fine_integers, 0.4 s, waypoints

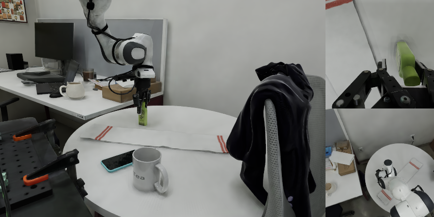R 617 237 75, -2 -4 -100, 89 45 -3, 47. Camera 100 -524 404, 61 72 -32, 77 -63 5
61725,23717,7488,16399,26720,-625,4660

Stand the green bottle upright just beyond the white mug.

62626,24355,7037,16294,26896,4,41
